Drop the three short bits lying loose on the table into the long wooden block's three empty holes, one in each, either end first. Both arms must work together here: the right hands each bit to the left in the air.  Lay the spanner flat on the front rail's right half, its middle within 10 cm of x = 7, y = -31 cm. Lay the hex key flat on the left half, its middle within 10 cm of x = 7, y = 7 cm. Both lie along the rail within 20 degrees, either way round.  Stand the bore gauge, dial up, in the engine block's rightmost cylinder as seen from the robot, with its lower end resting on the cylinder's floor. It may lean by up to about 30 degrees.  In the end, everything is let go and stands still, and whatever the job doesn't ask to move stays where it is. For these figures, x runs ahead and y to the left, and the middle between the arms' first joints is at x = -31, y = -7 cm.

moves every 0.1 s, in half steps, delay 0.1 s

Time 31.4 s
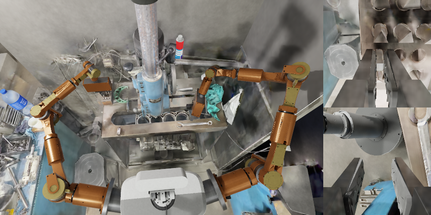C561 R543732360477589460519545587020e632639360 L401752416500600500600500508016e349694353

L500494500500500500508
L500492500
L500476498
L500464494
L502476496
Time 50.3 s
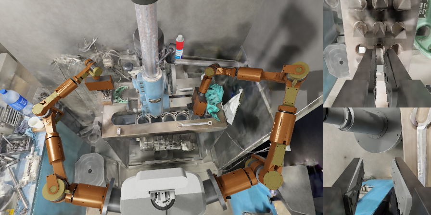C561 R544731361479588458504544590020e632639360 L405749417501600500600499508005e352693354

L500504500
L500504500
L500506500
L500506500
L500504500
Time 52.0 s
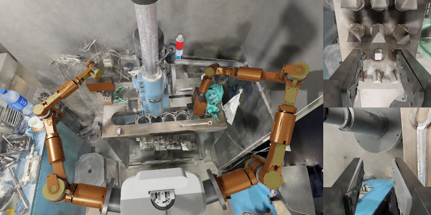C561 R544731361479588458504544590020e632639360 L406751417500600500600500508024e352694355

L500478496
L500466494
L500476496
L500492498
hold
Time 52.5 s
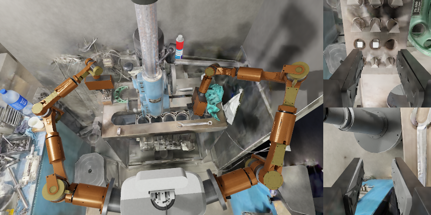C561 R544731361479588458504544590020e632640361 L406746416500600500600500508024e352692355

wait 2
R502504504502496500500e500504502
R505514514508486503500e499514510
R506528531514476505500e500530520
R508540547518466505500e500548530
R513550561522460506500e501560534
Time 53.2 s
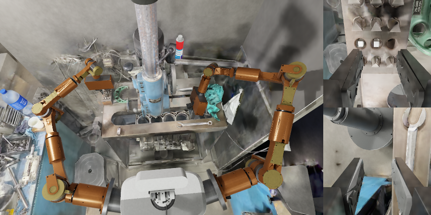C561 R545736367483591463486535593020e632646364 L406746416500600500600500508024e352692355

R516558578526458506500e503568534
R519560588528456504500e505576535
R522562596528456502500e505584533
R528564603528460500500e508584529
R534560601526466496500e508580523
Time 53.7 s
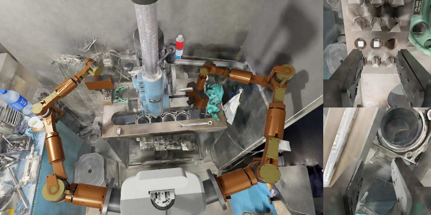C561 R550752392491598483447510584020e633665372 L406746416500600500600500508024e352692355

R539554593523470494500e509576517
R541550584519476493500e509570513
R539540567515482493500e509556507
R532530551511486493500e506544504
R520518530506492495500e504526502
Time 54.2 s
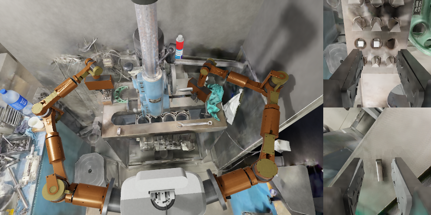C561 R559763412499600499430500571020e635681376 L406746416500600500600500508024e352692355

R507508509e502508500
hold
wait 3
R502508500
R504518500
R504522500
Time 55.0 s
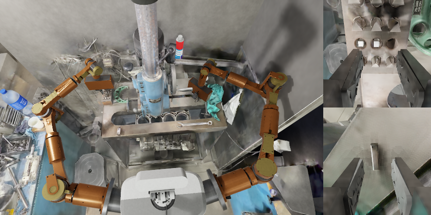C561 R561765414500600500429500571020e635684376 L406746416500600500600500508024e352692355

R502522500
R500512498
R500506498
R500502500500500500480
R500500500500502500480
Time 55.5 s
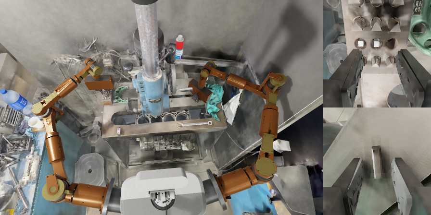C561 R561768414500600500429500571001e636685376 L406746416500600500600500508024e352692355

hold
hold
hold
hold
R502478500
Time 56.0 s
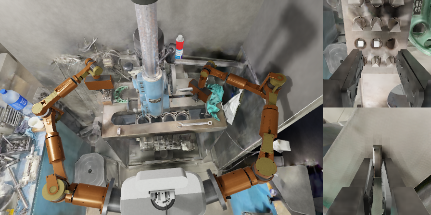C561 R561768414500600500430500571004e636684376 L406746416500600500600500508024e352692355

R500456500
R499442488506498496500
R500440476511498493496
R501434458519496489496
R502432446525494484496
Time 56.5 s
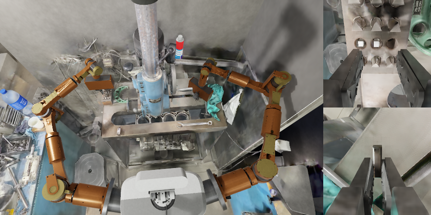C561 R561755408505600508429498570004e636676375 L406746416500600500600500508024e352692355

R503432440528492482496
R503430442528494482496
R501430440528494482496
R501430442529494484496
R499458466517496491496
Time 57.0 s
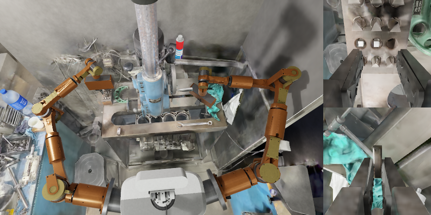C561 R563736392520592534425492566004e633662372 L406746416500600500600500508024e352692355

R499488492
hold
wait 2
R496502496e498498500
R485512487498500506496e494492498
R470522474493500511496e492486495
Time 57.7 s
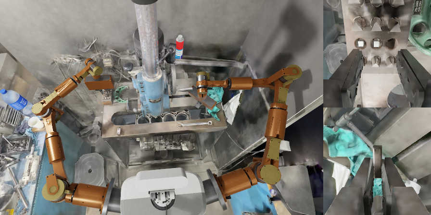C561 R562736390519592535425491565004e630657371 L406746416500600500600500508024e352692355

R459530461489504515496e488480495
R450536448484506521496e485472493
R443540437482510525496e485466489
R444538429480516524496e481464486
R442534427478520526496e481460484
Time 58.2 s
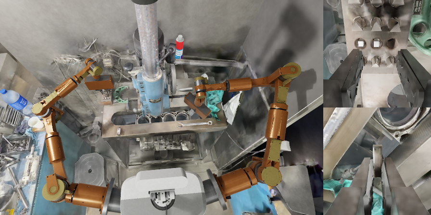C561 R546747373500599517435487575004e626649368 L406746416500600500600500508024e352692355

R444530425476524528496e482456480
R445524431476530528496e482456480
R447516442476536526496e480456478
R454508454478536524496e480458478
R455502466480538522496e482460476
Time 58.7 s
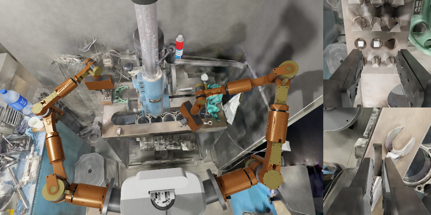C561 R533751358479598499461492592004e622640363 L406746416500600500600500508024e352692355

R461498481482536519496e484464479
R467496489487534517496e486468479
R474494498491530515496e489472481
R482494503493520511496e493482485
R490496503496512506496e497490492
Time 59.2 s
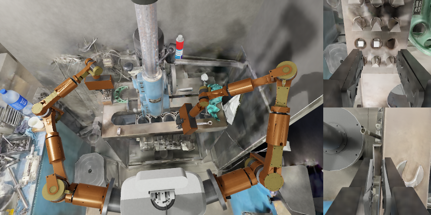C561 R525751355463593496490500599004e618632359 L406746416500600500600500508024e352692355

Re498496496
hold
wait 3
L508500495e500500500
L530498474500502498500e500496500
L557496446498502496500e496494498
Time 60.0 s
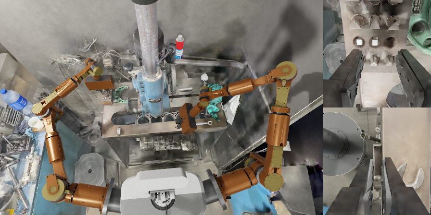C561 R524750355463593496492501600004e618631358 L409746413500600500600500508024e352691354

L575494418496502494500e494490498
L581496390495502494500e492488495
L577498370492502495500e490488495
L566502351492502497500e490486495
L547508339490502499500e491486493
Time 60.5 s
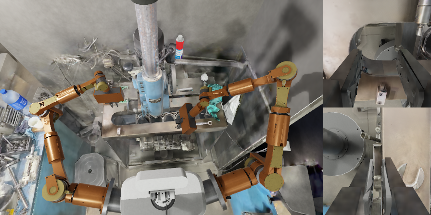C561 R524750355463593496492501600004e618631358 L429746382505600494600496508024e350689354

L527510336488502503500e491486493
L510512348490500505500e494488496
L496512371491500507500e494490496
L490510403494500505500e496492498
L492506445e496496498
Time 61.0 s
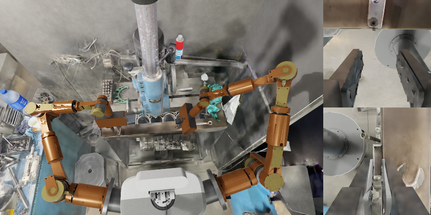C561 R524750355463593496492501600004e618631358 L432749345500599485600501508024e348686352

L496502480e500498500
hold
hold
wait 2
L510504503e508504505
L535516511503500492500e513520509
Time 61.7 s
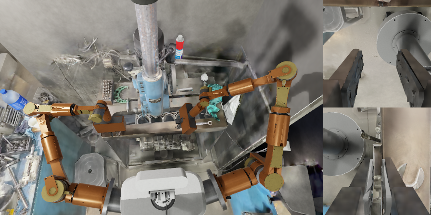C561 R524750355463593496492501600004e618631358 L431749343500599485600501509024e349688352

L569530520506500480500e519542514
L600540526509500469500e525562516
L626542530509500461500e531580517
L648540528510500455500e539596513
L661530523510500449500e544610508
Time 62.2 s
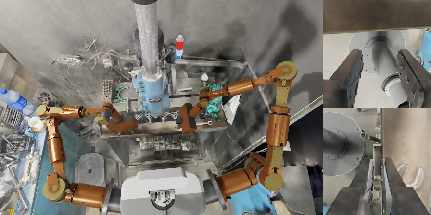C561 R524750355463593496492501600004e618631358 L460758351531595494595470508024e355704355

L665516517508498445500e544620498
L660500511507498442500e543622487
L650484506509498441500e542622477
L634470503507496442500e541618469
L610462501506496446500e537608463
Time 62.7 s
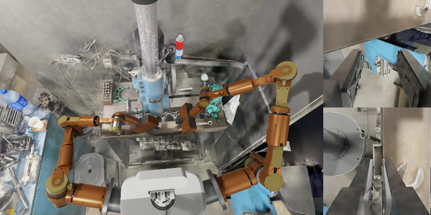C561 R524750355463593496492501600004e618631358 L502756355575566503565425504024e366733352

L587456497506496454500e533592463
L562460499505496462500e529574464
L542472499502496472500e519556469
L524482498501498484500e513532483
L508494499e505512492
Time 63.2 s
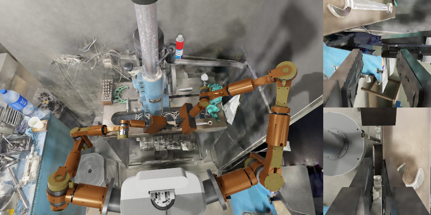C561 R524750355463593496492501600004e618631358 L518747354592539507539408503024e373751345

hold
hold
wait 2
L506502500
L510506501
L512506501
